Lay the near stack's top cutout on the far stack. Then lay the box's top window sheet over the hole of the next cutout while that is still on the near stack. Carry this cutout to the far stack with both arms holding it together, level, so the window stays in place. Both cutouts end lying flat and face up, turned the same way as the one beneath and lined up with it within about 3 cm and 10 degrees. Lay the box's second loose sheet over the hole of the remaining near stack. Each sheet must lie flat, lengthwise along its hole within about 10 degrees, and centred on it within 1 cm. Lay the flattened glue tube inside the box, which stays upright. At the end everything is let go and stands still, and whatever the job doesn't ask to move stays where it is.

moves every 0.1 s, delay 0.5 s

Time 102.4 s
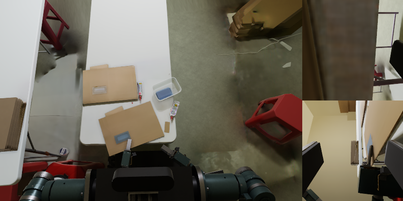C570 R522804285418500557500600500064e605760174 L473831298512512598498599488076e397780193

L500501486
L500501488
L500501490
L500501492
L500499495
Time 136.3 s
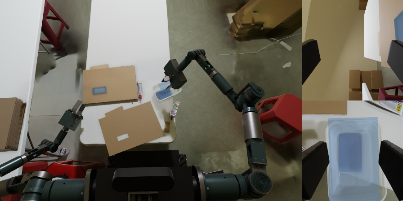C570 R528789378461591484461499592051e608717323 L404786348543499590500600501070e321736236

R447533455498499495500e472522498
R436535442498499494500e466526495
R428532431499498496500e462529492
R423526424e461530488
R423517420501500501500e461529485
R426507420502500504500e463526483
R433498426501500506500e466522483
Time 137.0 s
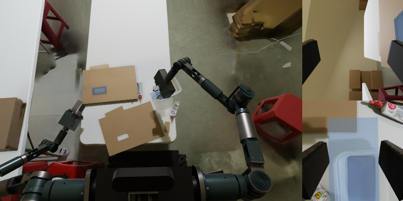C570 R511800363468593482462504592051e600723322 L404786348543499590500600501070e321736236

R444491435500501506500e470517484
R458490449500501506500e478513487
R476493470500500504500e487507492
R492497489e495502497
R498499498
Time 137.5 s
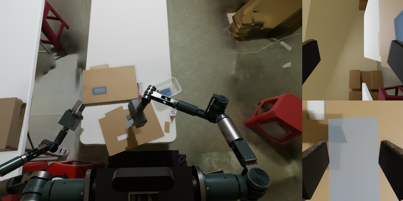C570 R473810322467593484463502593051e581738315 L404786348543499590500600501070e321736236

hold
hold
hold
R501506499
R502512499
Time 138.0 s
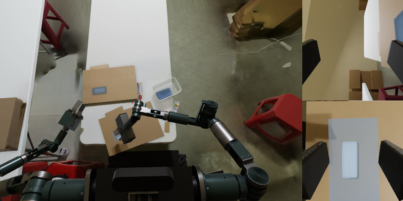C570 R458806303460590485463499593051e572743309 L404786348543499590500600501070e321736236

R502514498
R502514498
R502514498
R502509499
R501509499
R500513499
R501514499
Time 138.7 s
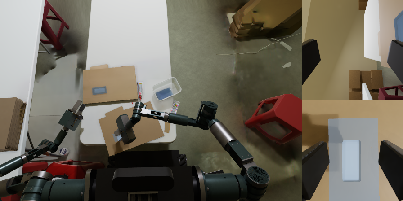C570 R458811303460590485463499593051e573745308 L404786348543499590500600501070e321736236

R501510500
R501507500e500508494
R500506500e500508494
R499505499
R500503499
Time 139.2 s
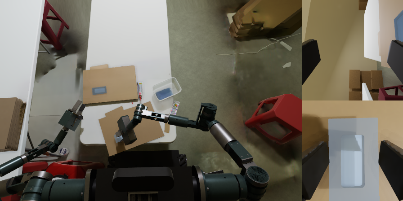C570 R459817302460590485463499593051e573747307 L404786348543499590500600501070e321736236

R500501499499501500513
R500500500500501500513
hold
hold
hold
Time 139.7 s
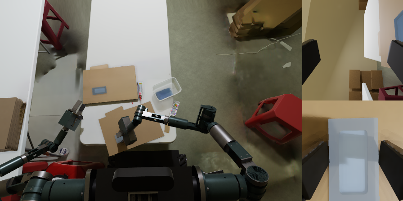C570 R459821302460591485463500593051e573750305 L404786348543499590500600501070e321736236

hold
R500496500
R500492500
R500489500
R500487500
R499486501
R499486501
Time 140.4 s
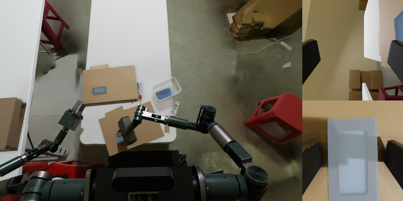C570 R459821302460590485464500593064e573750305 L404786348543499590500600501070e321736236

R500486501
R500490500
R500490500
R500487500
R500486501
